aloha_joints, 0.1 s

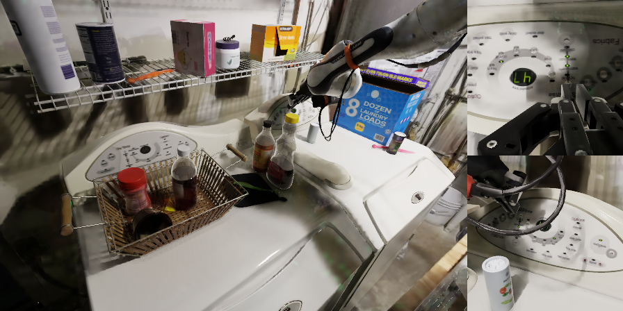R joints -7 33 3 -102 12 172 -17, 797 -64 145, 60 2 -80, -3 100 0, 13. Camera 101 666 501, 71 -45 -55, -51 -86 5
[-0.123, 0.583, 0.055, -1.783, 0.209, 3.002, -0.296, 0.14]

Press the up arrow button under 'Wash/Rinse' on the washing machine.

[-0.162, 0.393, 0.085, -1.995, 0.227, 3.010, -0.321, 0.60]
